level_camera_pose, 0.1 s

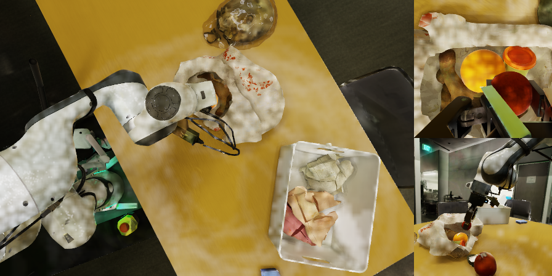R -31 765 187, 15 95 27, -86 -1 52, 41. Camera 886, 1 100 7, 100 -1 0
R492691297515595527414499552041

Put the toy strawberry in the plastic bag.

R498699314515593533408500540001
